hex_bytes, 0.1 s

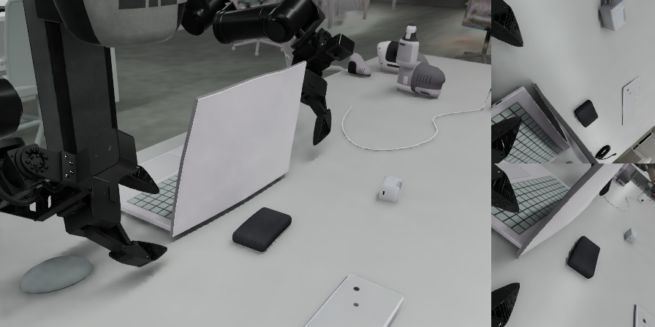R -115 394 619, 57 57 58, 22 58 -79, 92. L 121 380 934, -17 62 -76, -84 -50 -22, 92. Camera 443, 1 43 90, 100 -3 0

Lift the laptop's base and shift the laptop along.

7D87CE8157B28258840027DA83D82182380A77F000
